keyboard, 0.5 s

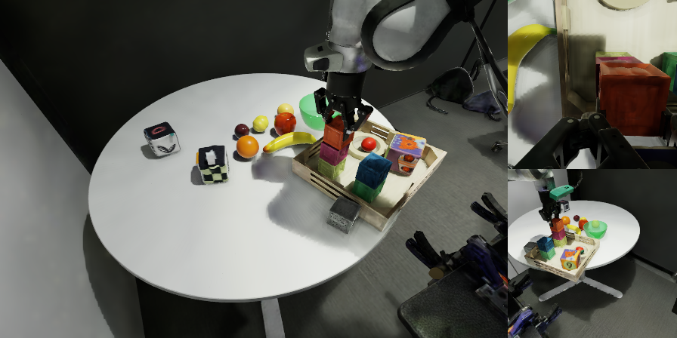R 170 403 507, 1 100 0, 65 -1 -76, 48. Camera 554, -6 71 70, 100 8 0

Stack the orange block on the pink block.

> x40
